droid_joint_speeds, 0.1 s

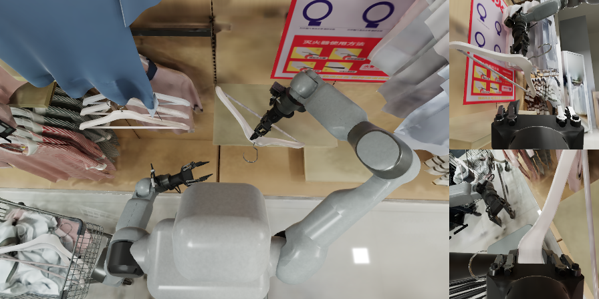R joints 75 54 -126 90 92 -34 -61, 441 -139 238, -19 47 -86, 84 -37 -39, 46. L joints 71 -63 -17 -85 -35 -29 67, 346 38 89, 28 -93 25, -95 -30 -3, 55. Camera -9 -47 1312, 34 2 -94, 2 -100 -1

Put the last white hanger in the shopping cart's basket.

[0.01, -0.08, -0.25, 0.23, 0.39, 0.54, -0.02, 0.99, 0.00, 0.00, 0.00, 0.00, 0.00, 0.00, 0.00, 0.38]
